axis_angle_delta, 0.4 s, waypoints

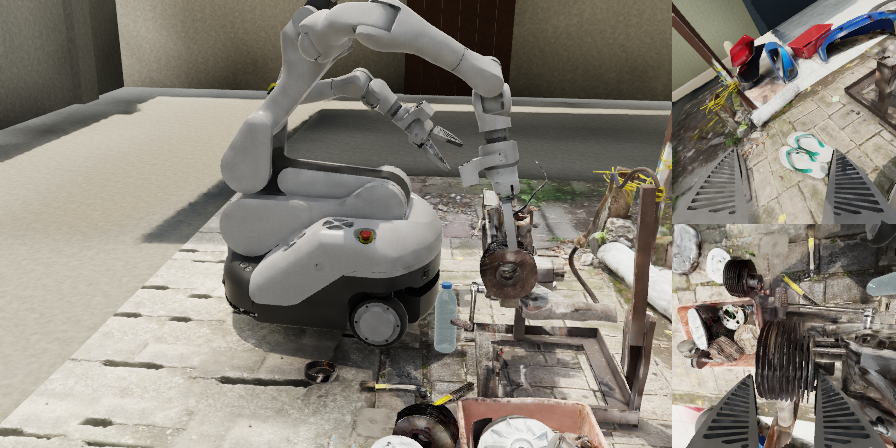R 526 -429 446, 21 -20 -96, -3 98 -21, 80. L 355 285 465, 80 3 -61, -28 -87 -41, 119. Base. Camera 431 -2029 1056, -19 92 -34, 98 20 0

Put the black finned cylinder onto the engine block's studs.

right position: 0.0 0.4 0.0; rotation: -0.63 -0.18 -0.76 0.2; gripper: 6.0
left rotation: 0.08 -1.00 0.02 0.1; gripper: 12.0
base: 0.0 0.0 0.0
